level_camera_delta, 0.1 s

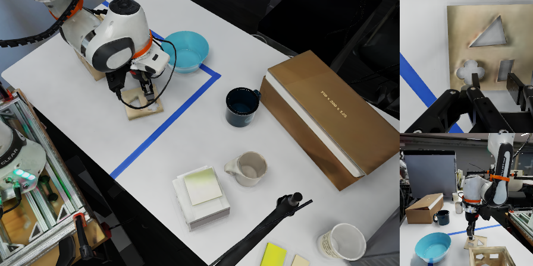R -171 795 557, 0 100 -1, -32 1 95, 41. Camera 842, 0 89 46, 100 0 0

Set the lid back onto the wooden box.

R501513500500500500499
